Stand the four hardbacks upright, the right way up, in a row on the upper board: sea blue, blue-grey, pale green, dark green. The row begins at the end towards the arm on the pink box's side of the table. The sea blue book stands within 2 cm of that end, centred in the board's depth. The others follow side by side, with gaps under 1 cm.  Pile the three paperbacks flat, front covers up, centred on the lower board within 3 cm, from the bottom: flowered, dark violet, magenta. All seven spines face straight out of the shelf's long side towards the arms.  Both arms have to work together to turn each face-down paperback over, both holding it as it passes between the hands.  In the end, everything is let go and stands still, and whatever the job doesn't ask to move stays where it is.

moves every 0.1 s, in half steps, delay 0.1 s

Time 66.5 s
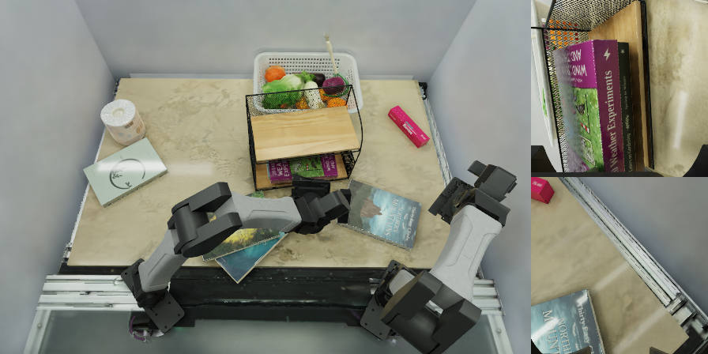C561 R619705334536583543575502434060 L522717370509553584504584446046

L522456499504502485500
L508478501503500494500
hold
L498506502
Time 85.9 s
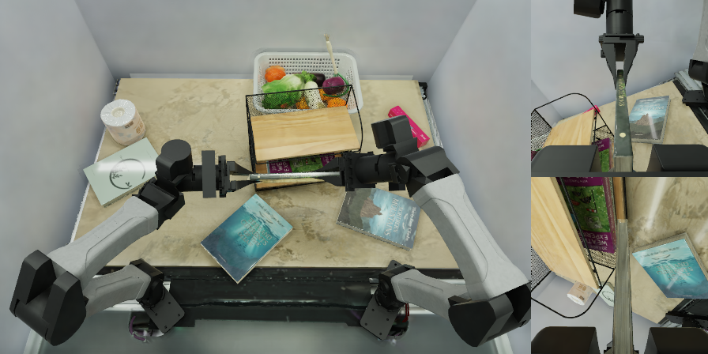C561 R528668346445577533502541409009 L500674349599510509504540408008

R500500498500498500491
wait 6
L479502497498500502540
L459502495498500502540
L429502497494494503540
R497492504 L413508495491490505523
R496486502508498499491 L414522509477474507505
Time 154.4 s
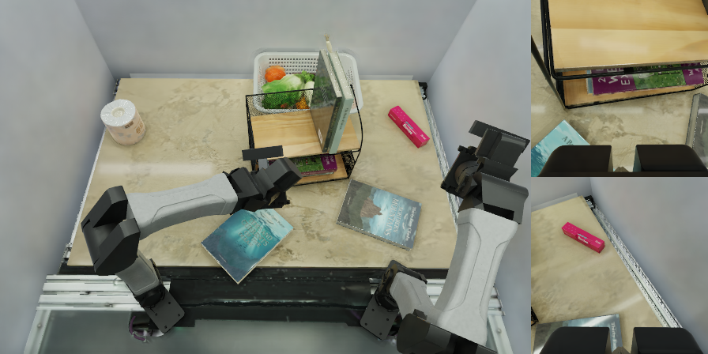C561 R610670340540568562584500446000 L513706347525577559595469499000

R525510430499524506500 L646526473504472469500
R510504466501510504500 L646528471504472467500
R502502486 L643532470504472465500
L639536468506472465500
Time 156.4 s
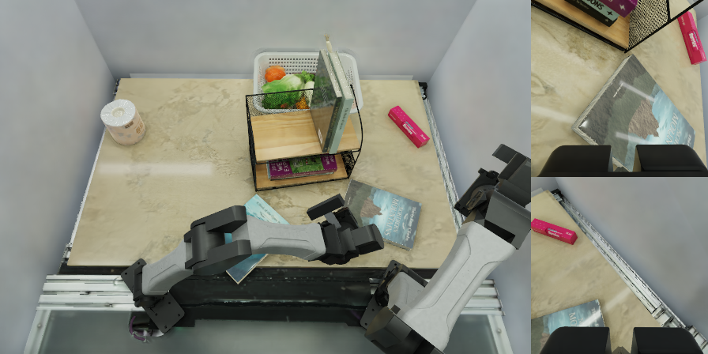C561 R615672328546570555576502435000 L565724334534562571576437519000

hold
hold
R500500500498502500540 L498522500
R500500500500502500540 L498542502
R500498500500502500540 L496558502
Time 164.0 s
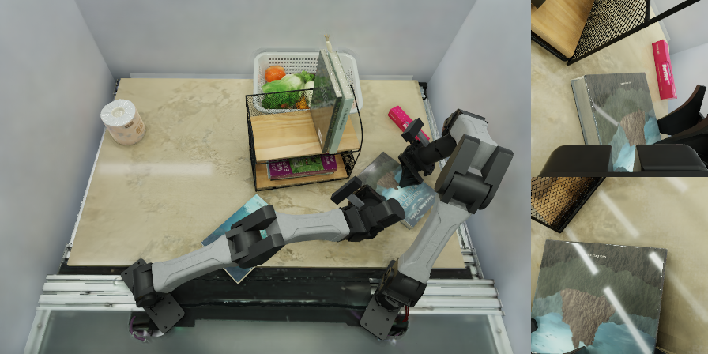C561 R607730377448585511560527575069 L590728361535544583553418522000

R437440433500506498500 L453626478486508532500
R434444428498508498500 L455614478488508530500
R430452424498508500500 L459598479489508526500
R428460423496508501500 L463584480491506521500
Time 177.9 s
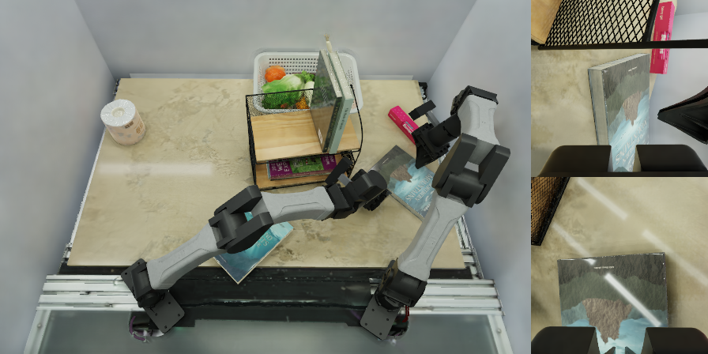C561 R616721384461592507576528559005 L592720360562552559540415534000

R553516534501494458500
R554516531501494460500
R552516532501494460500
R543522525502496467500
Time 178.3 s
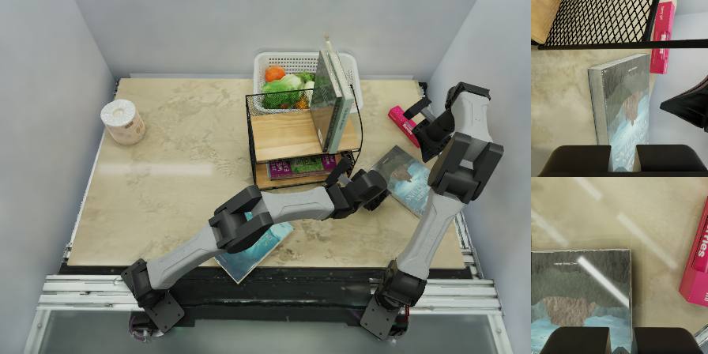C561 R623723390480598508577511563000 L592720360562552559540415534000

R535528520501496474500
R521540507498498484500
R508556497495498491500
R496560486492498497500
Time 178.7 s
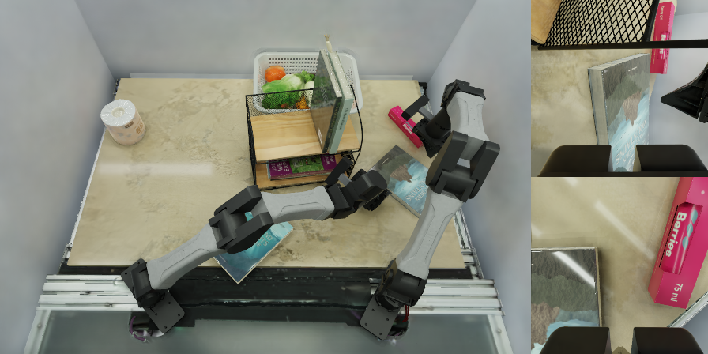C561 R629725395493599512576497564000 L592720360562552559540415534000

R487558477490498501500
R483542476490498503500
R481530474492498503500
R479520474
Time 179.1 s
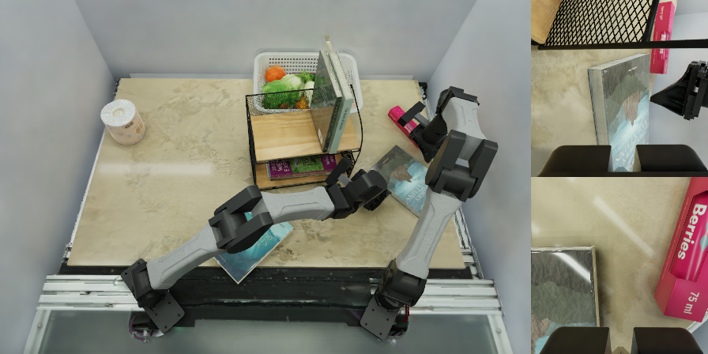C561 R629731394494599510576498565000 L592720360562552559540415534000

R477514475
R475502477
R475490479
R468488470
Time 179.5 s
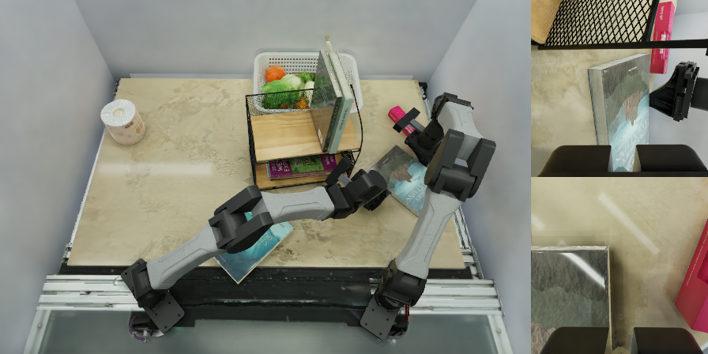C561 R627735391493600507575500566000 L592720360562552559540415534000

R461488465
R452490456
R448490454
R446490452
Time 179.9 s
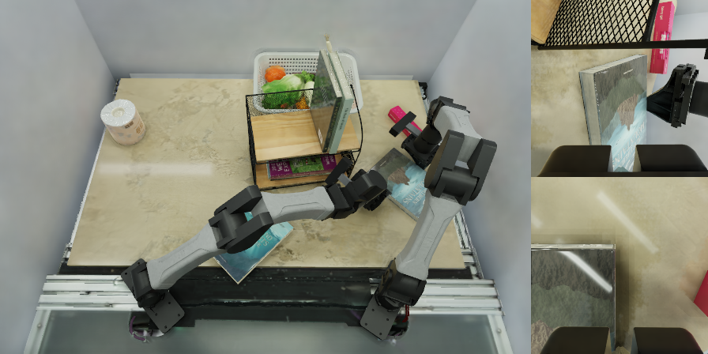C561 R623735387495600508574498567000 L592720360562552559540415534000

R446492452501504504500
R448494454501504504500
R450494456499506504500
R459494463499506506500
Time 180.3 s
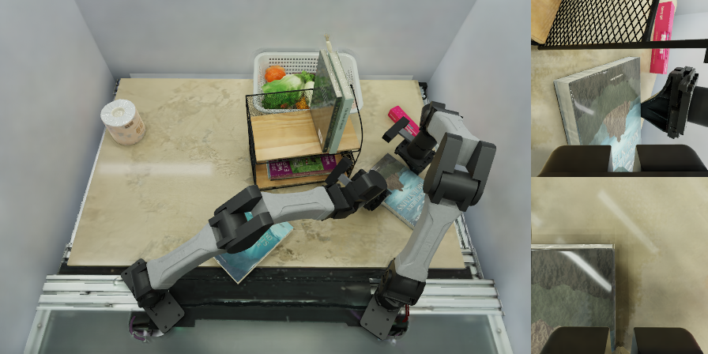C561 R618734382496600508574498567000 L592720360562552559540415534000

R466494472501506506500
R482490486501504506500
R491488495501504506500
R501470504501504506500
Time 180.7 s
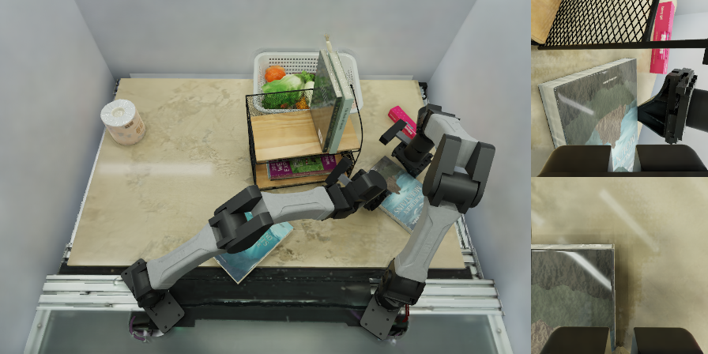C561 R616734380496600507575498566000 L592720360562552559540415534000

R508452515503504508500
R502448514505506520500
R495458505504508532500
R484476488500512546500
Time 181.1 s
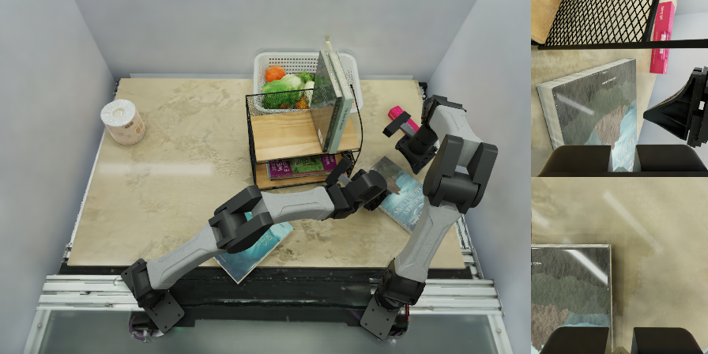C561 R616726381492600506576502566000 L592720360562552559540415534000

R473488481499514559500
R465492480500514564500
R460490483503514568500
R467492498506510550500
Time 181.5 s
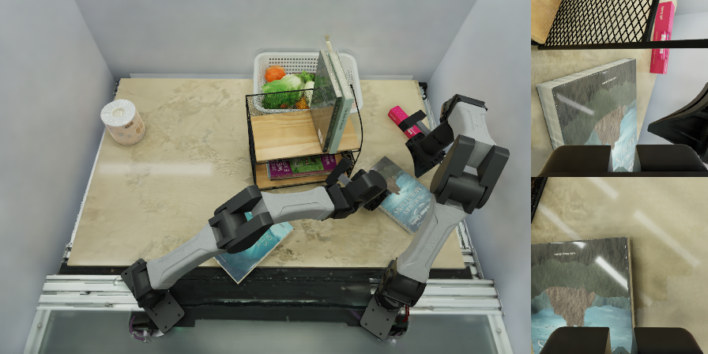C561 R613723375467594501577526558000 L592720360562552559540415534000

R477496511510506531500
R486496514510502517500
R491496509507502511500
R495498505505502507500
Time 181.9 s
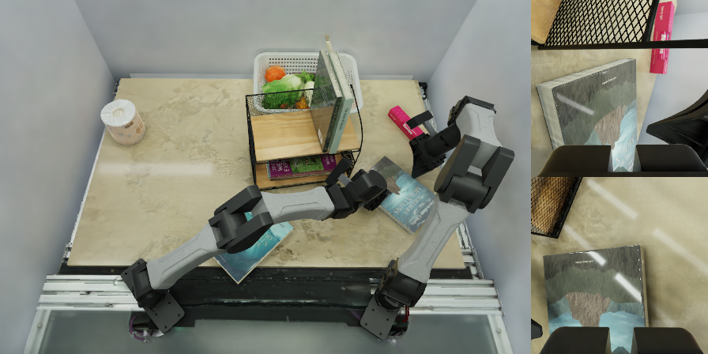C561 R610722375453588504574536556000 L592720360562552559540415534000

R496498502505502505500
hold
hold
hold
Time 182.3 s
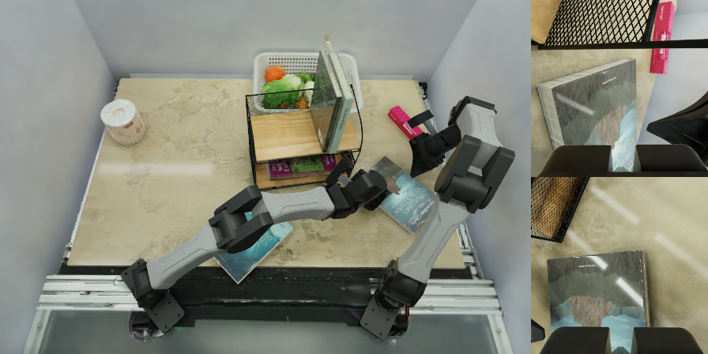C561 R610722376451587506574538556000 L592720360562552559540415534000

hold
hold
hold
R499500496498500500540 L500500500
R499500496498500500540 L500502498
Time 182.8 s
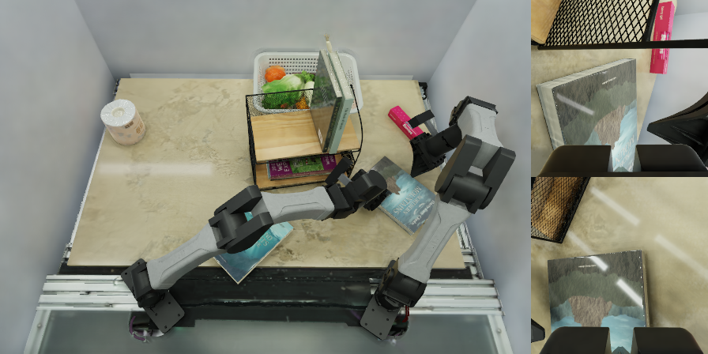C561 R610722376451587506574538556009 L592720360562552559540415534000

R500500498500500500540 L501512492
R500500498500500500537 L502522484
R499500496498500500520 L503538475
R499500496498500500508 L501560464
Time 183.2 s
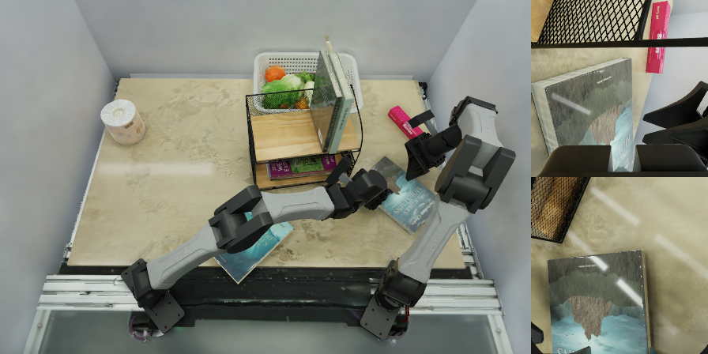C561 R610722376451587506574538556069 L593718360564549559537413532000

R502512500 L497574464495500507500
R504522499 L490584471495498509500
R504538498498500502500 L486586484493498511500
R506550499 L481588490494496513500
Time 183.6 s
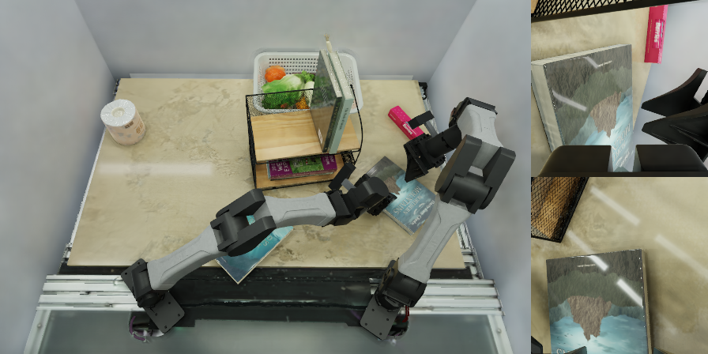C561 R610723376451587507574538556068 L595720356566548558536412531000

R502548498 L470610488492498519500
R497544494495500505500 L459634481489498528500
R489530489495500505500 L442672475487500538500
R486522488 L432696470486502546500
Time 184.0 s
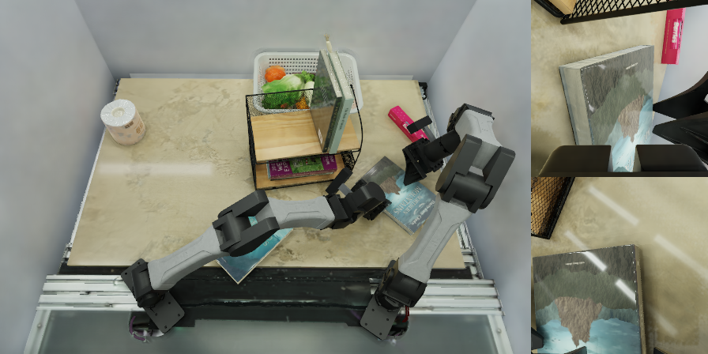C561 R610729375451587507574538556068 L593728356563552557540415533000

R500500500500500500500 L500500500500500500500
R500500500500500500500 L500500500500500500500
R503498506 L498508498
R503498506 L498508498
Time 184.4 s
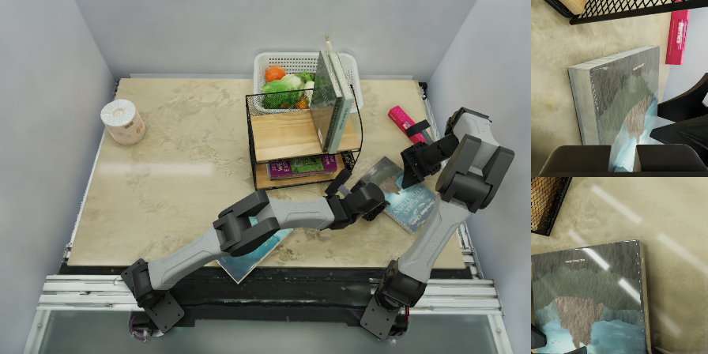C561 R609730374450586505574539555068 L593728356563552557540415533000

R501496504 L492526497499500506500
R501498504 L487544494497502510500
R494498501 L476576489494502519500
R490500499 L468606486493504525500
R485500496500502500500 L453642482490504535500
R481496496 L438680476489504544500
R472494489495504505500 L433684480490502546500
R465494482489504509500 L430690487490502546500
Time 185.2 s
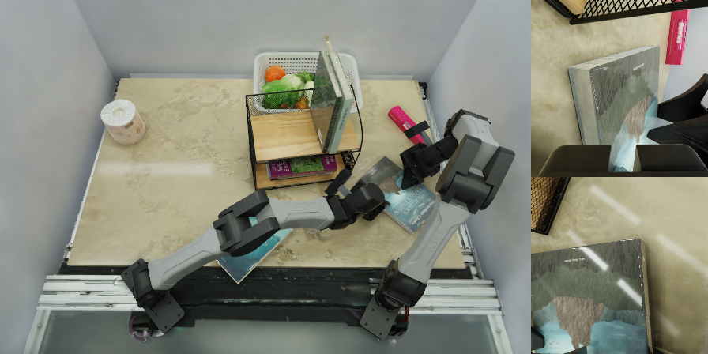C561 R609731373450587506574538556068 L593728356563552557540415533000

R457494477486506514500 L431682493491500543500
R446490471482508516500 L433672498491498541500
R442480469484508516500 L437664494491498539500
R437472468486508514500 L439654496493498537500
R437460466489508509500 L441644493492498535500
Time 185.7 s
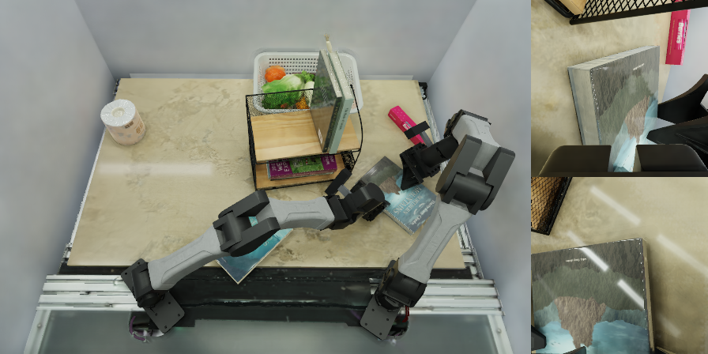C561 R609731373450586507574538556070 L593728356563552557540415533000

R435448462491508507500 L440634491494498533500
R430440458491508505500 L442624491494496531500
R428440457492508503500 L442614489494496529500
R426444455492508503500 L448600488495496525500
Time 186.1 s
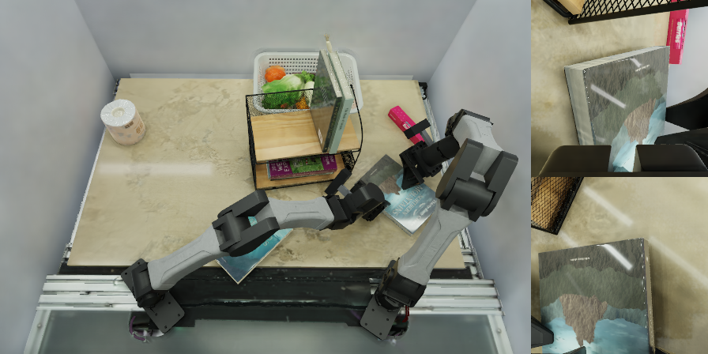C561 R608725372455589511575531558070 L593728355564552557540414533000

R423448453493508505500 L452588490497496523500
R421452450491508505500 L459572493496496519500
R421458448491508507500 L467556494498496514500
R421460448491508507500 L473540495498494512500
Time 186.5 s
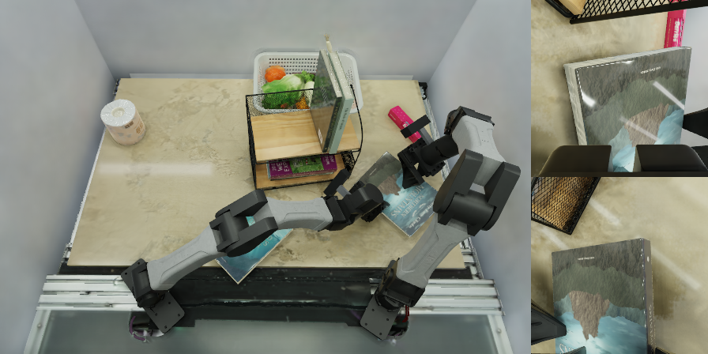C561 R605716368464592517577520560070 L592726354564552557540414532000

R420464446493508507500 L477526497499494508500
R419466446493508507500 L479514497499496506500
R418468444493506507500 L481506496501496504500
R418470444493506507500 L481504492
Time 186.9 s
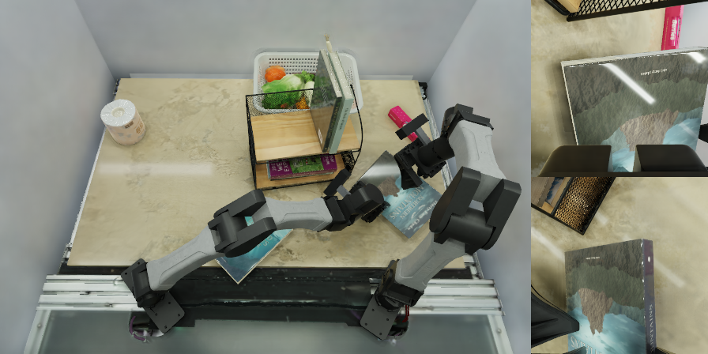C561 R602710365470593521578511561070 L592725353564551557540414532000

R420474446493506507500 L481502490
R422478443493506509500 L474506489499496504500
R422480443493506509500 L472510485
R424484443491506509500 L461514479
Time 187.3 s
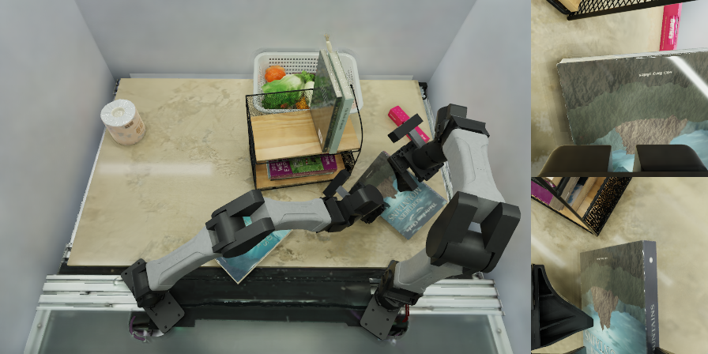C561 R596703360476593526579503561069 L590723351565551556540414532000

R426488443491504509500 L450516474499496504500
R430494444491504509500 L438516470497496506500
R437498448491504507500 L436502470
R441502449489506507500 L444476469
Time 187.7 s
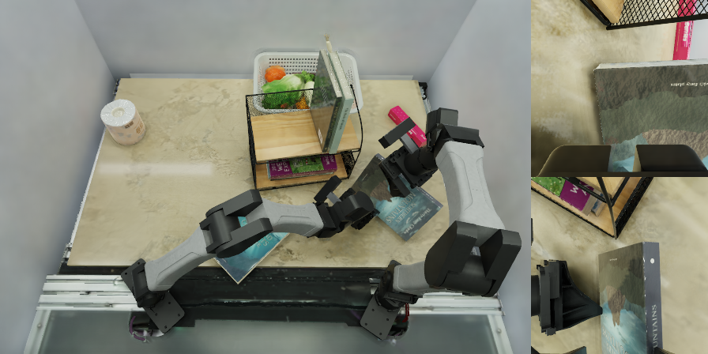C561 R589699354477593528579501562069 L583730348562555556544417533000

R443504451489506507500 L450460470501496494500
R448508452489506507500 L452460470501496494500
R450510454489504505500 L452472472
R463514462489504505500 L463482479
